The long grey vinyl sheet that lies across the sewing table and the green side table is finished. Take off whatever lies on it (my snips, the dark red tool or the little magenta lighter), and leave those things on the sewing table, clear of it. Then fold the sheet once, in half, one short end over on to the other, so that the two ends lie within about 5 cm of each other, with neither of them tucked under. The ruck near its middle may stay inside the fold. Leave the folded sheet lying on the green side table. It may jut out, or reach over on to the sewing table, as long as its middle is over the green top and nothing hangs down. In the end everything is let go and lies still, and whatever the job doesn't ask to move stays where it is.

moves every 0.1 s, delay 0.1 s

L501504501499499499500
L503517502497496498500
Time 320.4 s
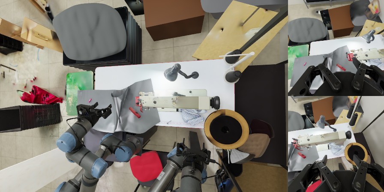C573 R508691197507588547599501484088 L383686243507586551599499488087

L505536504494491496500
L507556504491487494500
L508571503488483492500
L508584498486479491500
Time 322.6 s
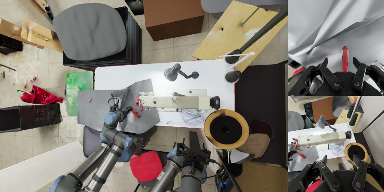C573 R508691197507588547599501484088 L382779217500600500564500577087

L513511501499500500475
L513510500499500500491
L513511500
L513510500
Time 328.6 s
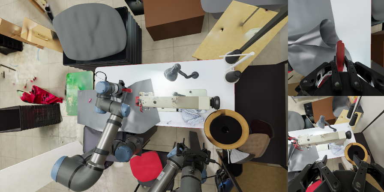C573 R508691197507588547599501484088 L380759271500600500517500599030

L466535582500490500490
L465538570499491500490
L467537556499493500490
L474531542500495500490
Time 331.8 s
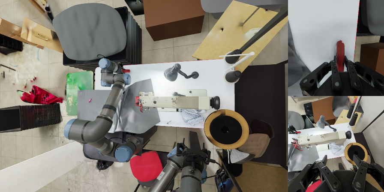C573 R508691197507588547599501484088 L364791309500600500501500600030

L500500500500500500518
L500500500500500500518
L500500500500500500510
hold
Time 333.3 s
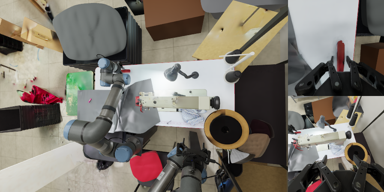C573 R508691197507588547599501484088 L364789308500600499501501600047

L500487502
L500487502
L500485501
L500487501
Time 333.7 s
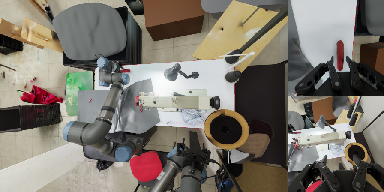C573 R508691197507588547599501484088 L364785309500600499501501600047

L500493501
L500498502
L500498501
L500498501
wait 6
L491500498500498500500
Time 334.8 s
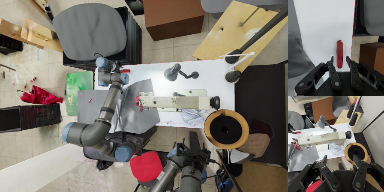C573 R508691197507588547599501484088 L364782309500600499501501600047

L466500489500492500500
L431501475500483500500
L400502457500475500500
L381503440500470500500
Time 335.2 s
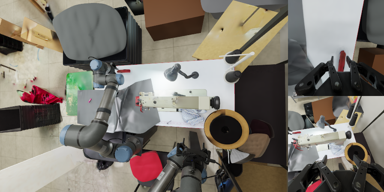C573 R508691197507588547599501484088 L348782304500600500487500599047

L374503422500466500500
L376503408500464500500
L387503399500464500500
L403504398500467500500
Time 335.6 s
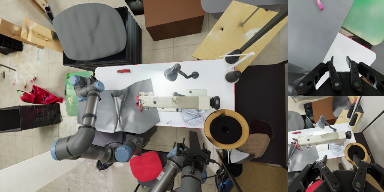C573 R508691197507588547599501484088 L303783277500600500447500585047

L423504405500471500500
L445503422500477500500
L468502449500485500500
L487501477500494500500
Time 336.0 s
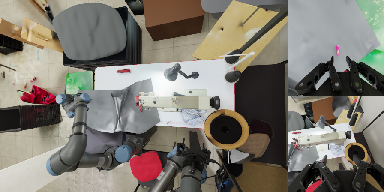C573 R508691197507588547599501484088 L273784244500600500420500560047

L497501494
hold
hold
hold
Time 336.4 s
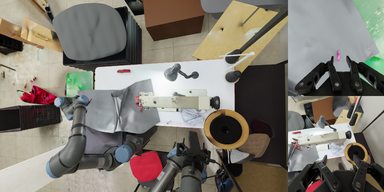C573 R508691197507588547599501484088 L273784243500600500420500560047

L502504500500499500481
L503508501500499500481
L504512501500498500482
L505513501
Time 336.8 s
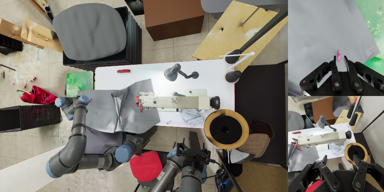C573 R508691197507588547599501484088 L273786243500600500419499559029

L504509501
L502508501
L500509500
L500508500
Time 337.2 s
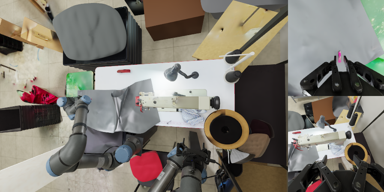C573 R508691197507588547599501484088 L274788243500600500419499558028

L501506499
L501505499
L501505499
L500504500
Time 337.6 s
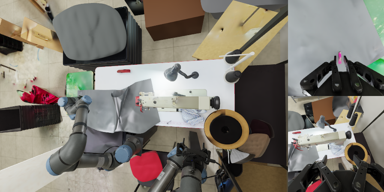C573 R508691197507588547599501484088 L274790243500600500419499558028

L500502500500500499472
L500502500500500499472
L500501500500500499473
L500502500499500500489
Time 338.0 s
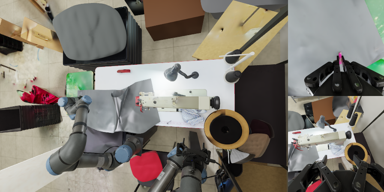C573 R508691197507588547599501484088 L274791243500600500419500558010

L500501500499500500490
L500501500500500500490
L500500500500500500490
hold
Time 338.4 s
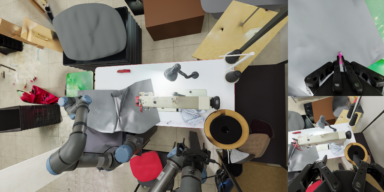C573 R508691197507588547599501484088 L274791243500600500419500558010

hold
hold
hold
L500494500
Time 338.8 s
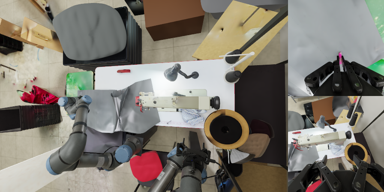C573 R508691197507588547599501484088 L274791243500600500419500558010

L500488500
L500483500500508500490
L500481501501516500490
L500487501501514500490
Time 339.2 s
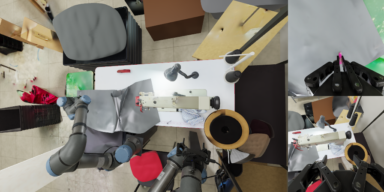C573 R508691197507588547599501484088 L274787243500600499424501565010

L499493501501506500490
L499498501
L499498501
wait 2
L504499511500503500490
L516499541500512500490
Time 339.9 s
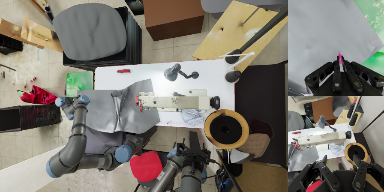C573 R508691197507588547599501484088 L274785244501600500428500569010

L536500580500524500490
L560501613500534500490
L582502627500539500490
L559502583500526500490
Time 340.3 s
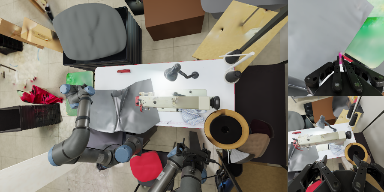C573 R508691197507588547599501484088 L294785279500600500458500591010

L567503577500526500490
L577504575500527500490
L596504588500533501490
L566504553500521500490
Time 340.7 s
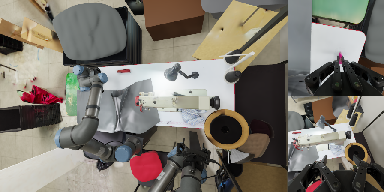C573 R508691197507588547599501484088 L324786307500600500492500600010

L531502523500510500490
L508501505
hold
hold
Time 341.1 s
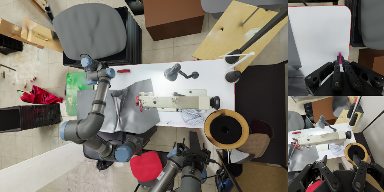C573 R508691197507588547599501484088 L332786313500600500501500600010

hold
L500506500
L500511500
L500513500
L500511499
L500508500
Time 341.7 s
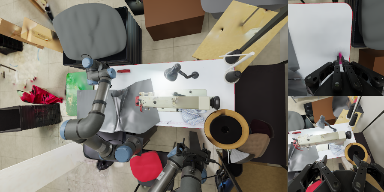C573 R508691197507588547599501484088 L332790313500600500501500600010

L500506500
L500504500
L500502500
L500502499499500500517
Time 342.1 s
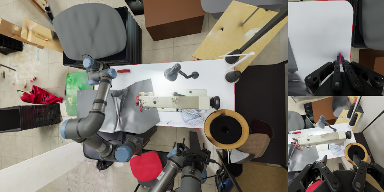C573 R508691197507588547599501484088 L332791313500600500501500600010

L500502500499500500517
L500501500500500500517
L500500501500500500507
hold
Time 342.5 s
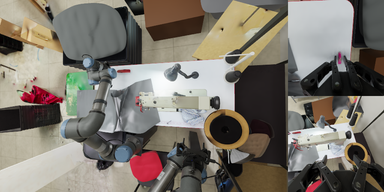C573 R508691197507588547599501484088 L332792313500600500501500600027

hold
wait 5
L500495499
L500489500
L500483500501491500535
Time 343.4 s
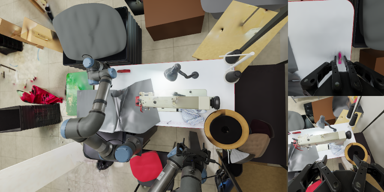C573 R508691197507588547599501484088 L332791312500600499501501600027

L499481501501483501535
L500481500501477501534
L500482500500478500520
L500481501500478500508
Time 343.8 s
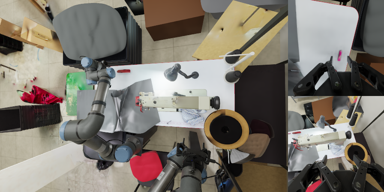C573 R508691197507588547599501484088 L332785312500600499481500598058

L499482501500479500500
L499487501500487500500
L500493501501495500500
L500497501
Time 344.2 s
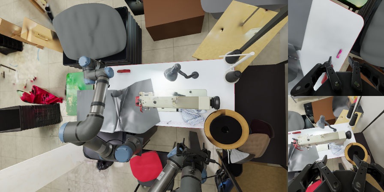C573 R508691197507588547599501484088 L332781312500600499460501592061

L499498500
L499498500
L499498500
hold
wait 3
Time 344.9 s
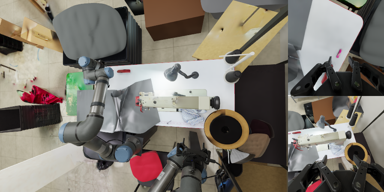C573 R508691197507588547599501484088 L332780313500600500460500592061

hold
L495500498499499500500
L479502492497496498500
L455504482494491497500
L432507470492486494500
L415508457489482492500
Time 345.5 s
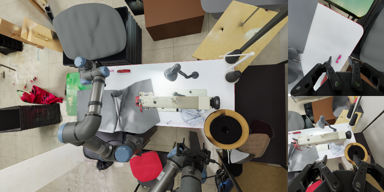C573 R508691197507588547599501484088 L318781307503600494452507587061

L402508442488479490500
L395508426487476488500
L393506410487473486500
L397504397488471484500
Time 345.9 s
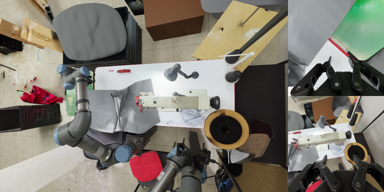C573 R508691197507588547599501484088 L279783283521596481431528567061

L404501386489471483500
L416499378490471482500
L429497376492471482500
L443496378493472482500
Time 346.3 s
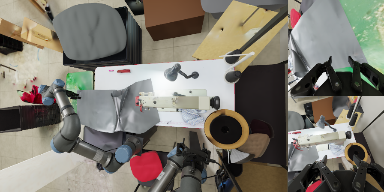C573 R508691197507588547599501484088 L246782241548586482421551533061

L456495386495474483500
L469494398497477485500
L480495415498481488500
L488496436499485491500
